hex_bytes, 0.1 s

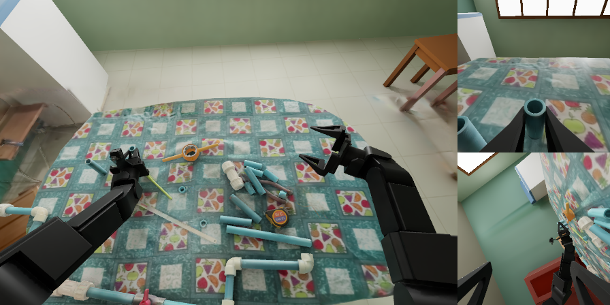R 213 490 314, -88 7 47, -19 85 -49, 88. L -349 601 360, -18 18 97, 98 1 18, 20. Base. Camera 654, -2 86 50, 100 3 0

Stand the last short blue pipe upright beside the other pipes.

8008008008008008001DE7D980581D80780A7FAFFF800800800
